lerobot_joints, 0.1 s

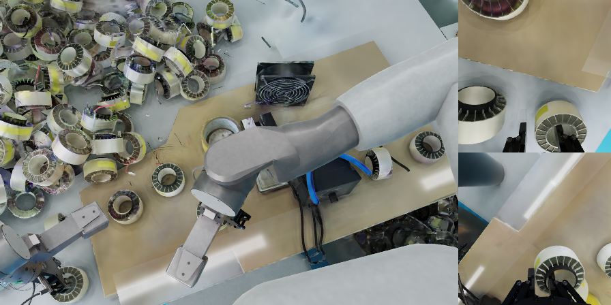R joints 82 20 -100 -113 -1 52 76, 265 3 85, 1 1 -100, 76 65 1, 17. L joints 71 100 -42 -122 -26 53 -43, 278 335 28, -1 0 -100, -94 -34 1, 38. Camera 107 50 832, 35 -12 -93, -33 -95 0
{"right_j1.pos": 82.0, "right_j2.pos": 19.7, "right_j3.pos": -99.6, "right_j4.pos": -112.9, "right_j5.pos": -1.0, "right_j6.pos": 52.0, "right_j7.pos": 76.2, "right_grip.pos": 24, "left_j1.pos": 70.7, "left_j2.pos": 100.3, "left_j3.pos": -41.7, "left_j4.pos": -122.1, "left_j5.pos": -26.3, "left_j6.pos": 53.3, "left_j7.pos": -43.3, "left_grip.pos": 54}

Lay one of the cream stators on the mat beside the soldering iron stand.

{"right_j1.pos": 81.8, "right_j2.pos": 19.1, "right_j3.pos": -101.6, "right_j4.pos": -111.9, "right_j5.pos": 1.5, "right_j6.pos": 51.8, "right_j7.pos": 73.0, "right_grip.pos": 0, "left_j1.pos": 70.7, "left_j2.pos": 100.3, "left_j3.pos": -41.7, "left_j4.pos": -122.1, "left_j5.pos": -26.3, "left_j6.pos": 53.3, "left_j7.pos": -43.3, "left_grip.pos": 52}
